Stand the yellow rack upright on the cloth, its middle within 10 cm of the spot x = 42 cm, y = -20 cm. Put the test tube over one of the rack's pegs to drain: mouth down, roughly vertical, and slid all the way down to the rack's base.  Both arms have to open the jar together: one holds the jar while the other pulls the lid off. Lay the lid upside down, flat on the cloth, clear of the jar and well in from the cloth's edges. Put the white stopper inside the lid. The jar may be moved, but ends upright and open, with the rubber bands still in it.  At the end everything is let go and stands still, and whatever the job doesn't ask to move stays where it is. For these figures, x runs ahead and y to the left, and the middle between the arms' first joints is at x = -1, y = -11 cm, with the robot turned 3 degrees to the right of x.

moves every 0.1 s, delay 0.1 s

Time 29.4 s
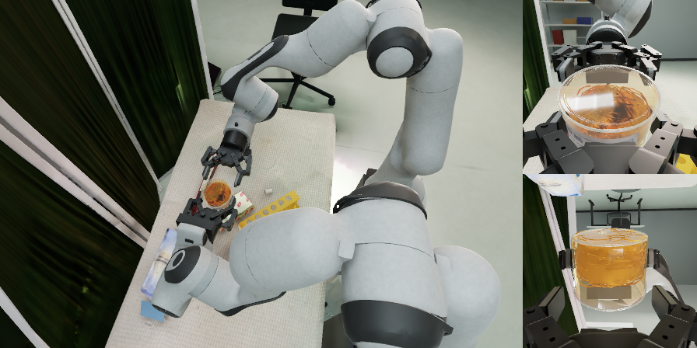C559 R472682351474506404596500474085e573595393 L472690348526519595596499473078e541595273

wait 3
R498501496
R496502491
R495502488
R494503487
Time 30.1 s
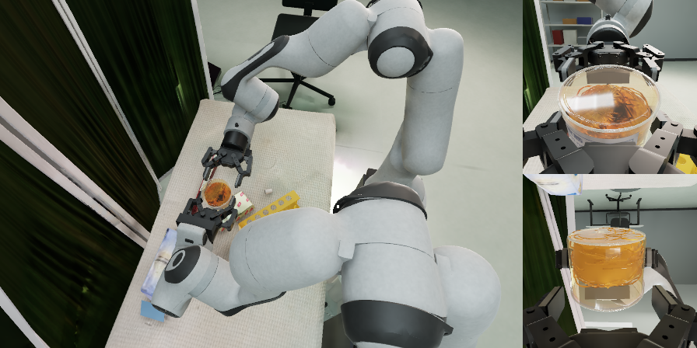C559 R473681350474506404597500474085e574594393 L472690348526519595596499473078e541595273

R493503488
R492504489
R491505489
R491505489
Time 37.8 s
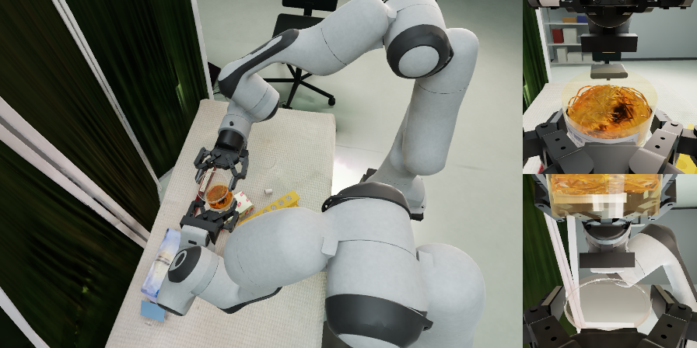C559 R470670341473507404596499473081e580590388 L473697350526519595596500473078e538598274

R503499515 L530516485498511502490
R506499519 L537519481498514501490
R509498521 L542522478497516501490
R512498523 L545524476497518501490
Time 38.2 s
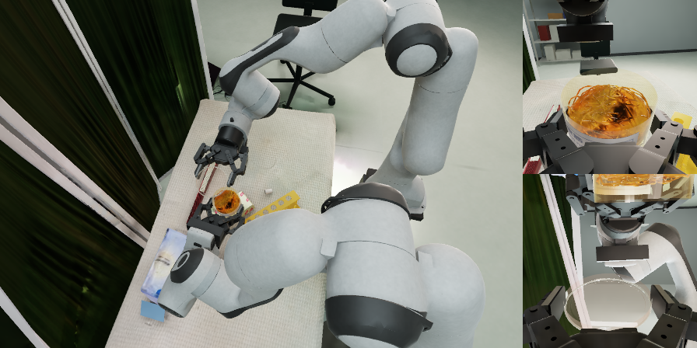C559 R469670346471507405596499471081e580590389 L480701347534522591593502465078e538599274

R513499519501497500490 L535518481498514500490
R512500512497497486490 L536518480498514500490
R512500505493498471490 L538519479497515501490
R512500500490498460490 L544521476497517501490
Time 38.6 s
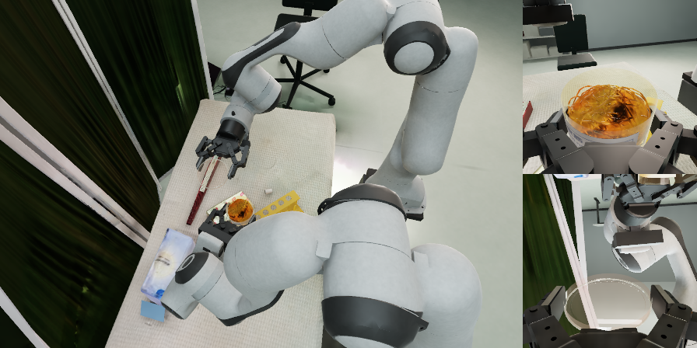C559 R470669351470506405595492469081e580590391 L489707342545526585588503452078e537599274

R511500500492498468490 L535516480498514500490
R511500500491498466490 L537517480498514500490
R511500500490498462490 L539519478497516500490
R511500500489499456490 L544522476496518501490
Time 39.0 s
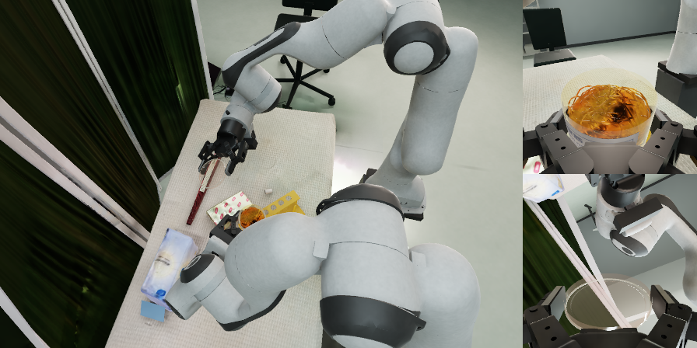C559 R470669351470506405584455470081e580590391 L498712337555529578581503442078e536600274

R511500500492498466490 L536517482497514500490
R511500500491498465490 L538518482497514500490
R511500500490498462490 L541520481497516500490
R511500500489499456490 L545523477496518501490
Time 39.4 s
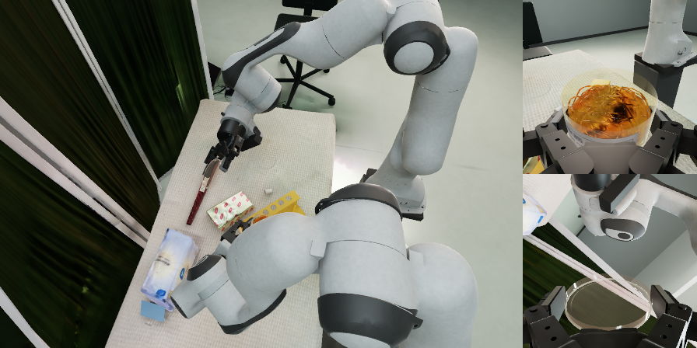C559 R470669351470506405560423477081e580590391 L508717332564531570573503432078e536600275

R511501500492498467490 L536519482496515501490
R511501500492498466490 L536520481496515501490
R510501500491498462490 L538522479495516502490
R510501500489499456490 L543525476495518503490
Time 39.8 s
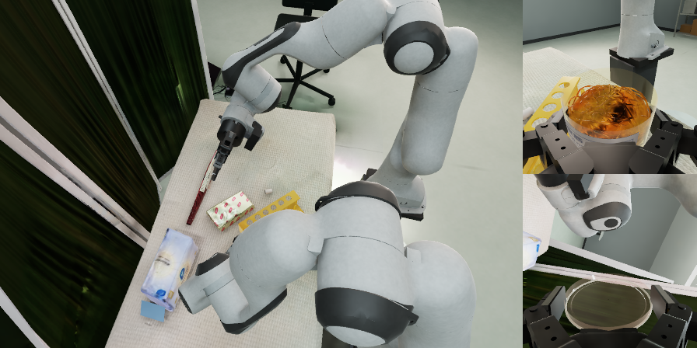C559 R470669351470506405526404486081e580590391 L517722327573533560563503422078e535601277

R510501500492498466490 L535521481496514502490
R510500500491499462490 L535525481496513502490
R510501500488499454490 L534529480496514502490
R510501500489499455490 L532529480496513502490
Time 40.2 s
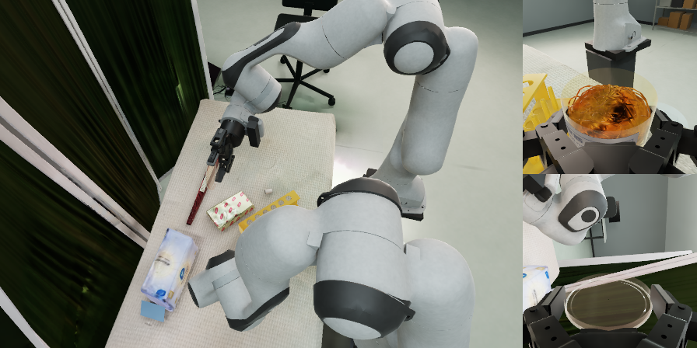C559 R470669351470506405485401499081e580590391 L527728323579536550553502415078e536601278

R517511509494497465490 L525526484496510501490
R523521518500495475490 L517523488497508500490
R528529526503494481490 L512520489497506500490
R530533531504493483490 L508519490497505500490
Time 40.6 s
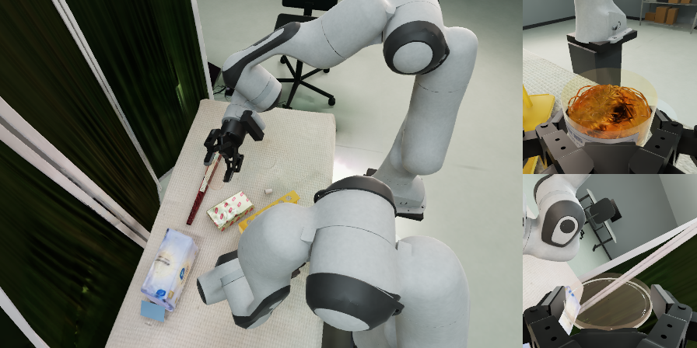C559 R472672353472510404451413505081e580591392 L532734320581538544547502412078e534603280

R531534532504493483490 L506518491497505500490
R531534531504493483490 L504518492498505500490
R530533530504493482490 L503518493498505500490
R530533530504492482490 L502518494498504500490
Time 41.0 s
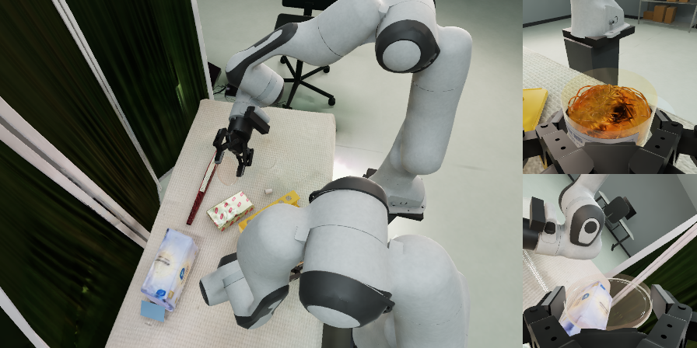C559 R479683363478518404438422500081e578592395 L534738319582538543546501411078e532605281

R529532530504492482490 L502518495498504500490
R528532531504492483490 L502515495498504500490
R527532531504492482490 L502511495499504500490
R527531531504492482490 L501508495499503500490
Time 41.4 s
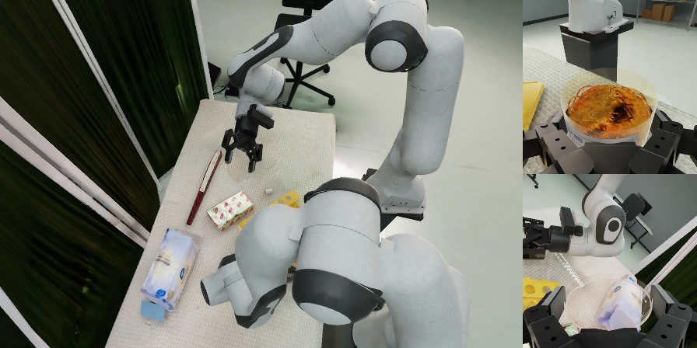C559 R486693371486525404425434494081e575595398 L534741319582539542546501411078e531607282

R527531531504493482490 L501506495498503500490
R527531531504493482490 L501505495498503500490
R527531531504493482490 L501504495498503500490
R528531532504492482490 L501504495498503500490
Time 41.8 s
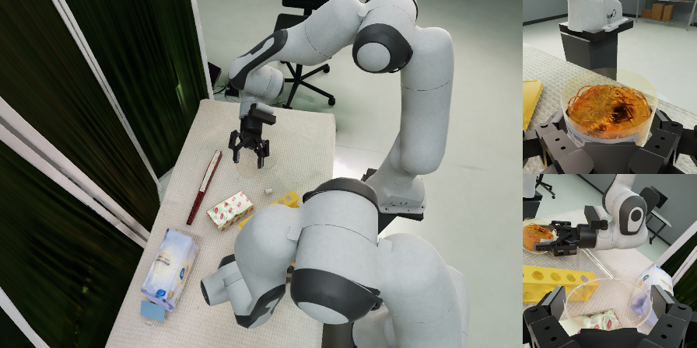C559 R492703380494531405416447488081e571599402 L534742319582539542545501411078e530608283

R528531532504492482490 L501504496
R527530533504492482490 L501503498
R527531533504492481490 L501502499
R527531534504492481490 L500500499
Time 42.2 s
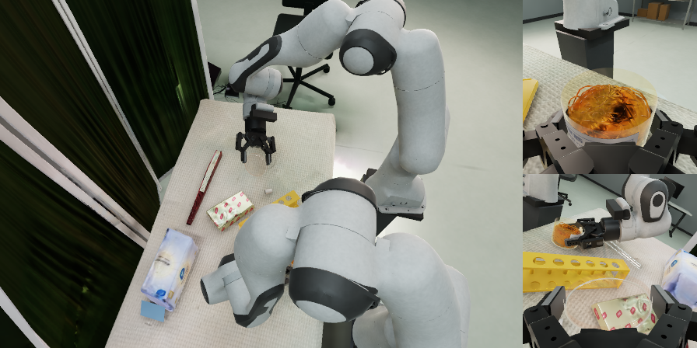C559 R499713388504535406409462482081e566604406 L534743318583539540543500410078e530609283

R528531534504493481490
R528531534504493481490 L499498499
R528531535504493481490 L499498499
R528530535504492481490 L499498499
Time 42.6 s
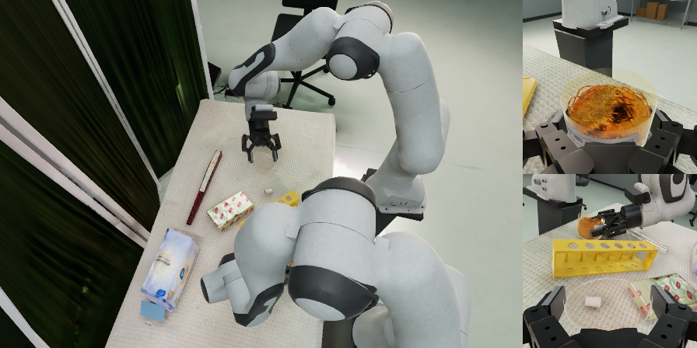C559 R506724397513537408405479477081e561611410 L534744318583539539543500410078e530609284

R525531532504493483490
R522531528503493485490
R519528524503494488490
R515517518502495491490
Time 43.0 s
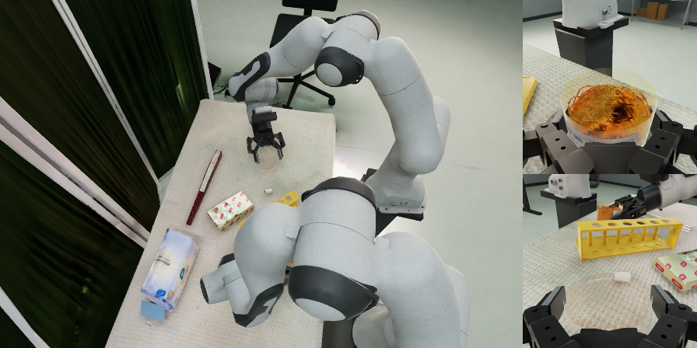C559 R511734404522538410404493474081e557619413 L534744318583540539543500410078e530609284

R512513514501495493490 L501498500
R511509511501496494490e489513496 L501498500
R510504509501496495490e491509494 L501498500
R509505508501496496490 L501498500
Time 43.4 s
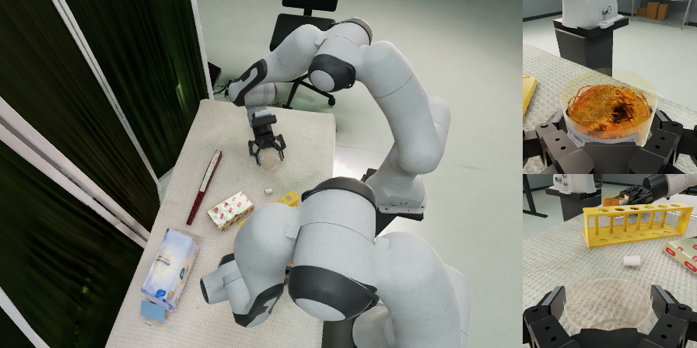C559 R513740407524537410404497473081e554624415 L534744318583540539543500410078e530609284

R507506506501496497490 L501498500
R505506504501497498490 L501498500
R506504504501497498490 L501498500
R505504505501497498490 L501498500
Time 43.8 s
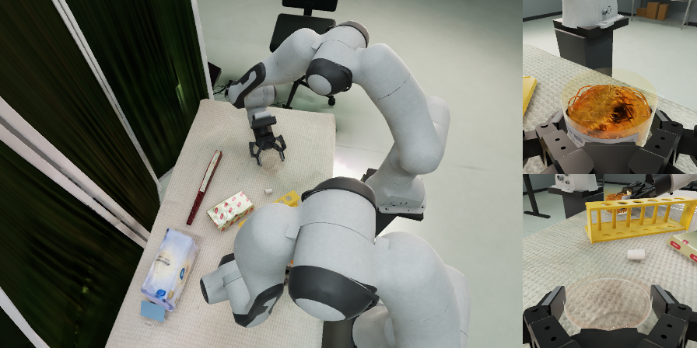C559 R513743407526537411404499472081e553627415 L534744318583540539543499410078e530609284

R505505505501497499490 L501498500
R505506505501497499490
R505507505501497499490e491508491
R505505505e492507491
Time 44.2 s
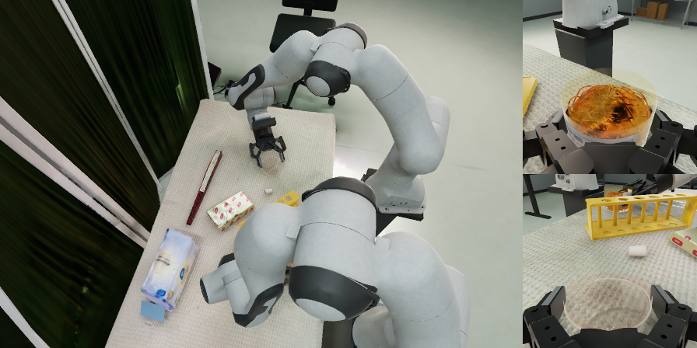C559 R514745407526537411404499472081e552628415 L534743318583540539543500410078e530609284

R504502504
R504501504
R504501504
R504501504
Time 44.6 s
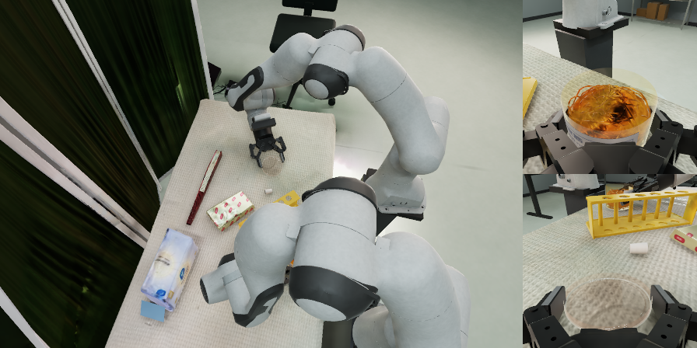C559 R514745407527537411404500471081e551629414 L534743318583540539543500410078e530609284

R504501504
R503501504
R503501503
R502501501
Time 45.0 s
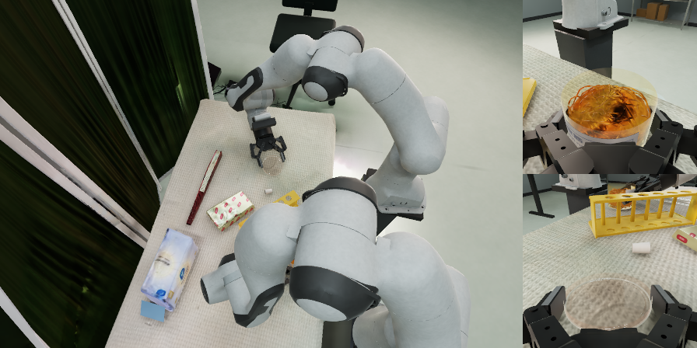C559 R514745408528537412405500470081e550629413 L534743318583539539543499410078e530608283

hold
hold
hold
R501501501500500500514 L499500500500500500514
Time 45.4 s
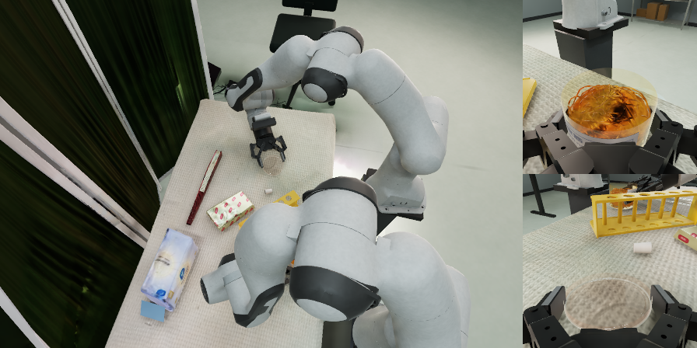C559 R515745408529537412405500469081e550629413 L534743318583539539543499410078e530608283

L499500500500500500507
L499500500500500500507
hold
hold
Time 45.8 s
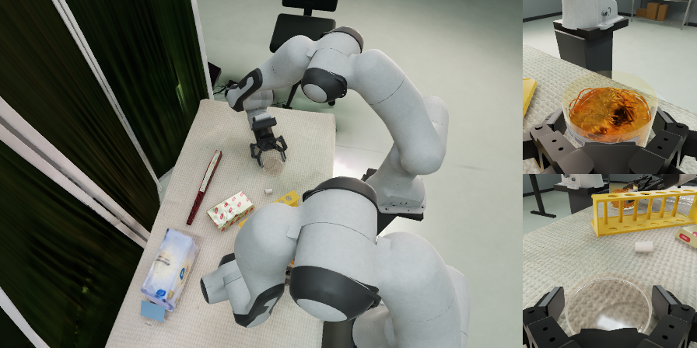C559 R515746408529537412405500469085e550630413 L534743318583539539543500410085e530608283

R497497499
R497496499
R497496499
R499497498
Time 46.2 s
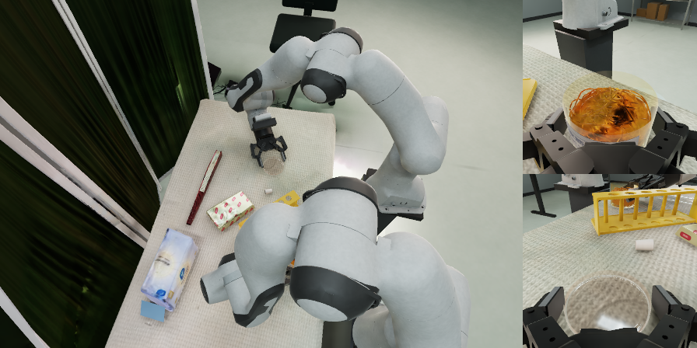C559 R515747409529537412405500469085e550630413 L534743318583539539543500410085e530608283

R499497498
R500497498
R496487509 L489496495
R493478520 L477491489
R492473525 L472488488
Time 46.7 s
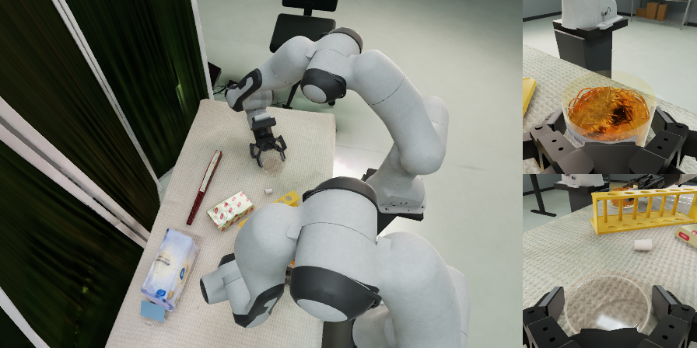C559 R514746409529538412405499469085e550630413 L534743317583540539542499409085e530608283

R495466522501498500460 L463485486501501501460
R498462515503495501460 L459483485501502502460
R501460507504493501461 L458484485501504502462
R503469495507488504477 L460488488501510505478
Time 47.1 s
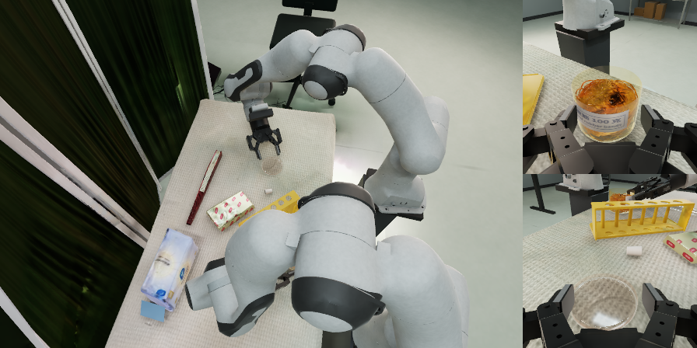C559 R511738415529539412406496467059e551628414 L524738312583540538541500409059e529608280

R504479485509483507493 L463492490501516508493
R507489477511479510500 L466496494501520510500
R508496473512477513500 L468497496501522511500
R510499472512476514500 L469498498502524511500
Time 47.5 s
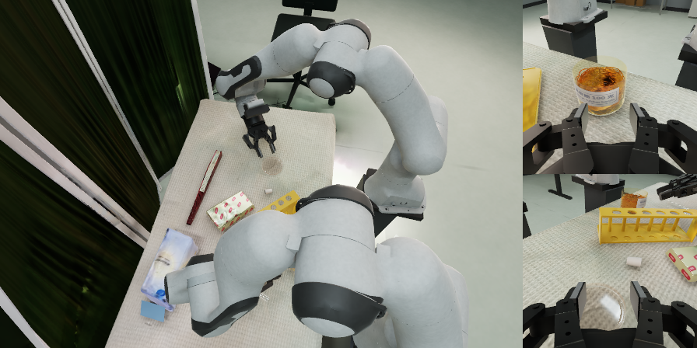C559 R508732412538548421412492453044e552621408 L513735307584547525528501404044e529608279

R511498474511476514500 L470499498503524511500
R511496477511477514500 L470499498503525511500
R511495480511477514500 L469499497503525510500
R511495481511478515500 L469500497503525510500
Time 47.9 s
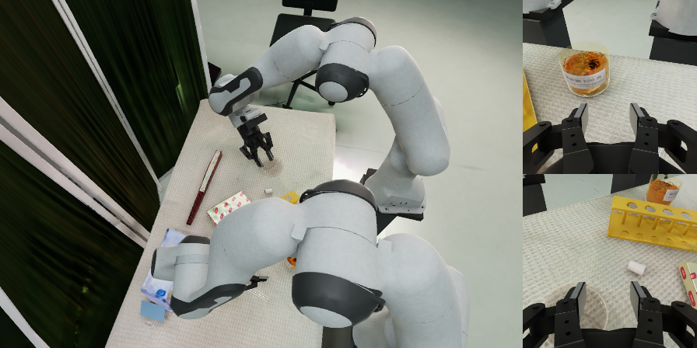C559 R507733403547562437427487433044e554614398 L504733304582557505505503400044e530608282

R511495481511478515500 L469500497503524511500
R511495480511477515500 L468501497503524511500
R511494480511477515500 L468502497503524511500
R511494480511477515500 L467502498504525512500
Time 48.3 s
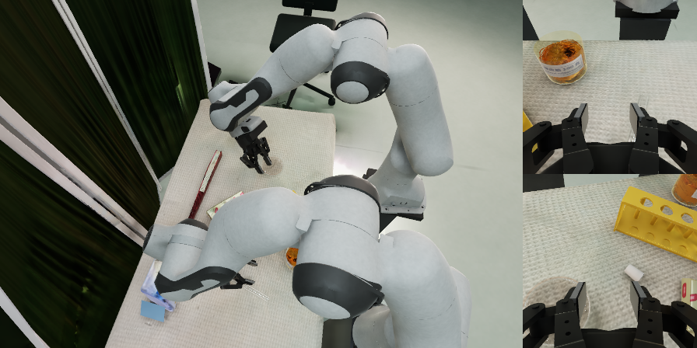C559 R506733396549575455446486417044e558606389 L495731300574565487481502402044e531608284

R510495480511477515500 L467501498504525512500
R510495481511477515500 L471501500504522511500
R510495482510477514500 L475501501504519509500
R511495488508483510500 L484502503504514506500
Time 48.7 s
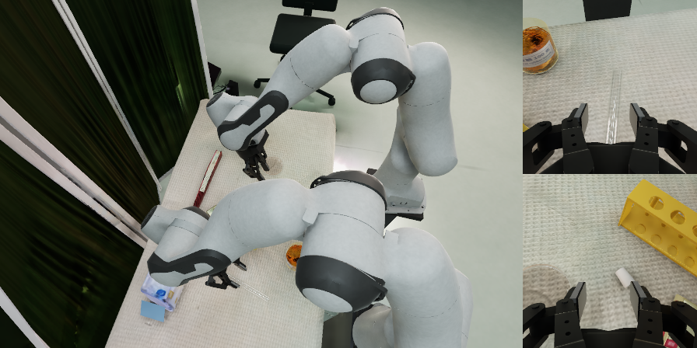C559 R505733389545586475468489406044e565600382 L485730298562573472459499409044e533607286

R510495490507485509500 L491504504503509503500
R509495494506487509500 L496505505503506501500
R507496495506488508500 L498506506503504501500
R508496495505489508500 L498507506503504500500
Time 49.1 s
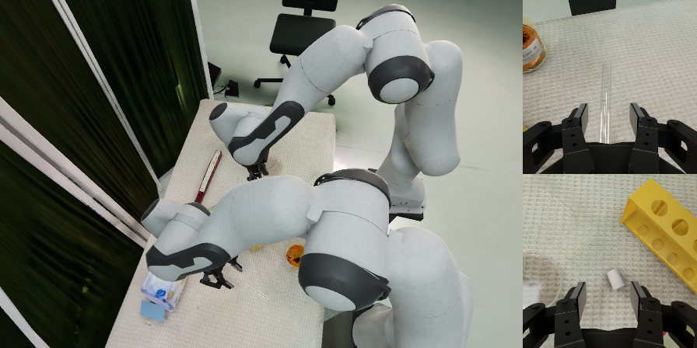C559 R506733384540591487483493402044e569596378 L483730297557575468453498412044e534606286

R507496494505489507500 L498507506503504500500
R507495494505490507500 L499506506502503500500
R507495494505490506500 L500506504
R507495495505492506500 L500505502
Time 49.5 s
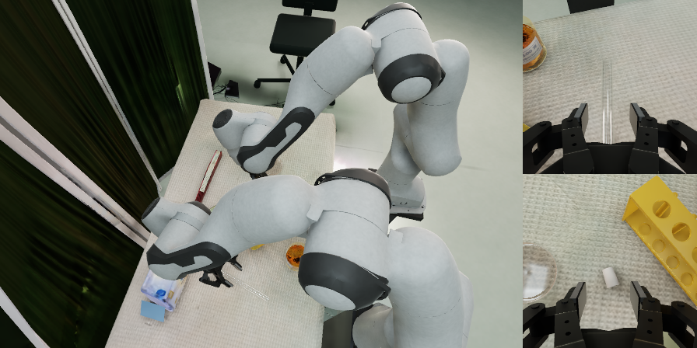C559 R505733382535594495493497400044e572594377 L482730298556576468451500413044e534606286

R507495498504494504500 L500504500
R507496501503497503500 L500503499
R507496503502499502500 L500502499
R507496504
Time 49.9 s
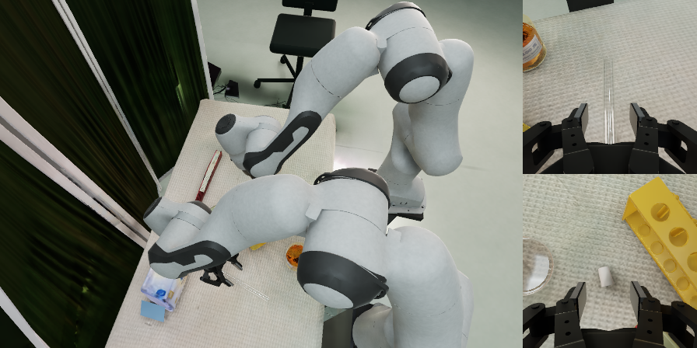C559 R505732380532595498499498400044e574593376 L482731299556576468450500413044e534606287

R507496504
R506496504
R506496504
R504497503
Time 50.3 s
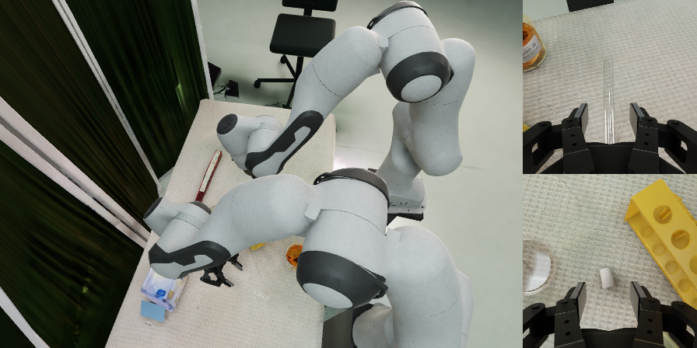C559 R506732380532595499500499400044e575592376 L483732299556576468450500413044e533607287

R503498502
hold
hold
R498501501
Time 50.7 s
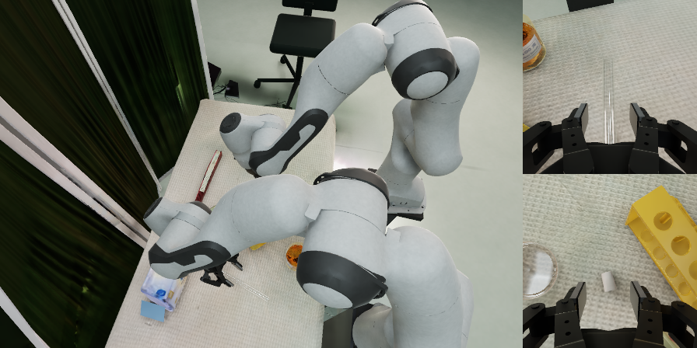C559 R507731381531595500500500400044e577591376 L483732299556576468450500413044e533607287

R498502501
R498502501
R498502500
R498502500
R498502500
R498502500
R498502500
R498502500
R498502500
R498502500
R498502500
R498502500
R498501500
R500507499500496500500 L504509499
R501512499500492500500 L507518497
R503516499500488500500 L510527495
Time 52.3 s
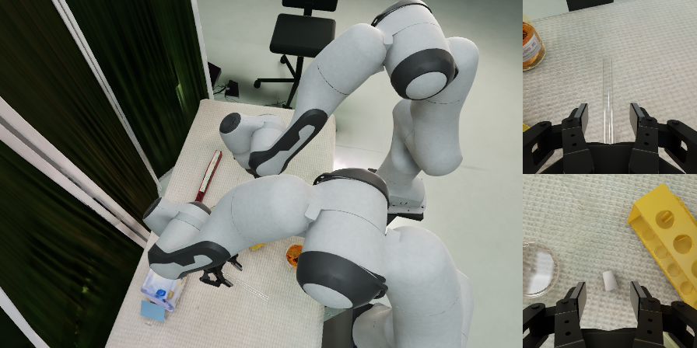C559 R507732381531595501501500400044e576592376 L482732299556576468450500413044e533607287

R504519499499486499500 L512535494
R505514499499489499500 L511529495
R505514500499488499500 L510526497
R505514500499487500500 L508521498
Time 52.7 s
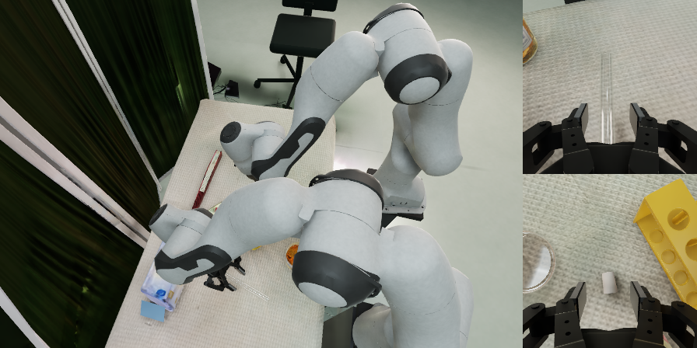C559 R508737380531595505511501401044e573594375 L484739297556576467450500413044e532608288

R505515500498489500500 L507518499
R506516500498492500500 L506517500
R507515500498494500500 L506515500
R507511501499495500500 L506513500
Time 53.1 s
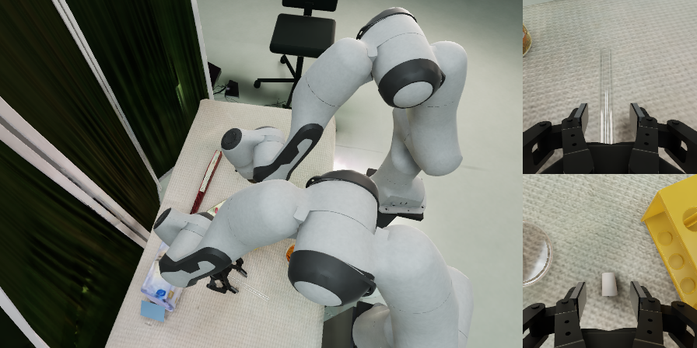C559 R508741380531595507518501402044e571595374 L486743296556576467450500413044e531610288

R507509501499496500500 L505510500
R507508501499497500500 L504508501
R507508501498497500500 L503507501
R507508501498497500500 L503506501
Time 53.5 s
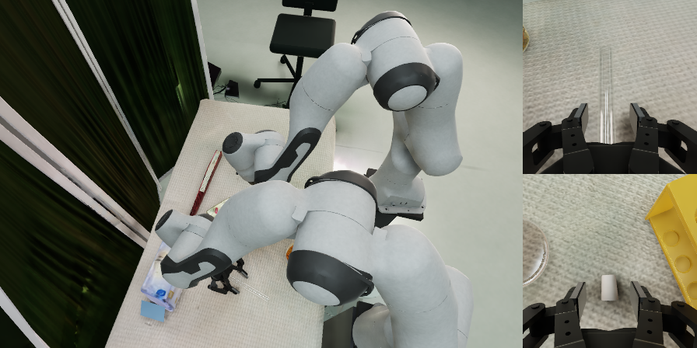C559 R508745380531595508520501402044e569597374 L486744296556576467450500413044e530610288

R506506501 L503506501
R506503500 L503504501
R505501500 L502503501
R505500500
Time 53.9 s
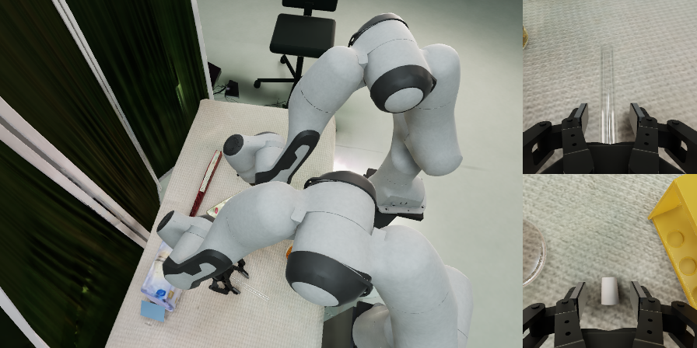C559 R509746381531595508521501402044e567598374 L487746296556576468450500413044e530611288

R504499500
R505499500
R505499500
R504499500
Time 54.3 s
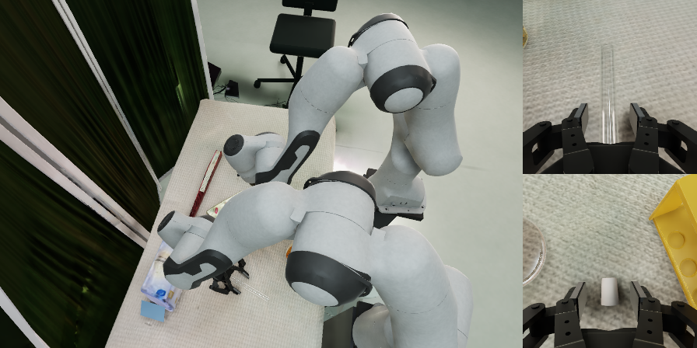C559 R509747381531595508522501403044e567598374 L487746296556576468450500413044e530611288

R503498499
R501497499
R501496498
R500496498
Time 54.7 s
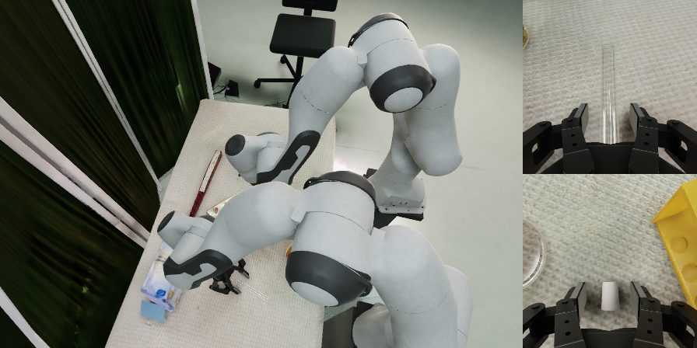C559 R510747381531595508523500403044e567598374 L487746296556576468450500413044e530611288

R500496498
R500496499
R501497499
R502498500
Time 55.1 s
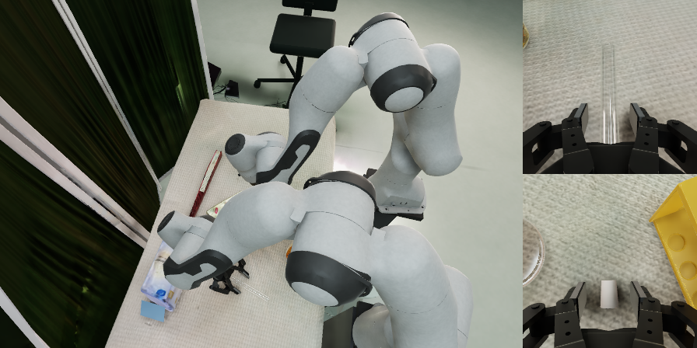C559 R509747381530595507523500403044e568598374 L487746296556576468451500413044e530611288

R502499500
hold
hold
hold
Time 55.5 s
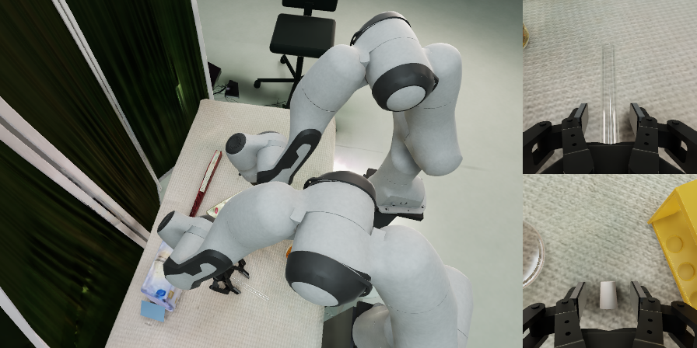C559 R510746381530595507522500403044e568597374 L487746296556576468451500413044e530611288

hold
R500500500501500500460 L499499500500499500460
R500500500501500500460 L499499500500499500460
R500500500501500500460 L499499500500499500460
R500500500501500500474 L499499499500500500475
